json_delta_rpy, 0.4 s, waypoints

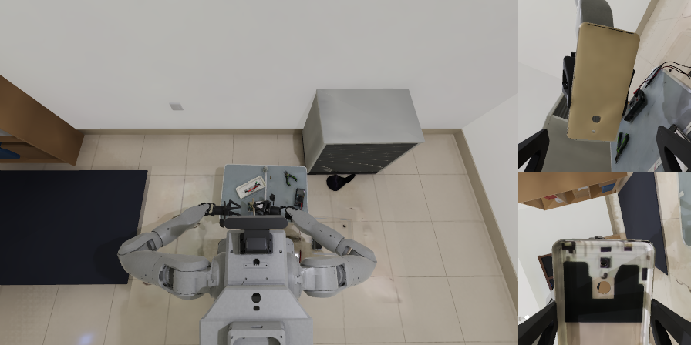R 338 6 210, 17 98 -11, -24 -7 -97, 71. L 319 101 211, -5 -100 0, -41 2 -91, 86. Camera 56 -3 1558, 36 -1 -93, 0 -100 1

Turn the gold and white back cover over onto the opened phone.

{"right": {"position": {"x": -11.4, "y": 8.3, "z": 0.4}, "rotation": {"roll": 2.0, "pitch": 1.0, "yaw": -0.6}, "grip": 0.72}, "left": {"position": {"x": -25.8, "y": 9.8, "z": 11.0}, "rotation": {"roll": -4.3, "pitch": -9.4, "yaw": -7.1}, "grip": 0.97}}
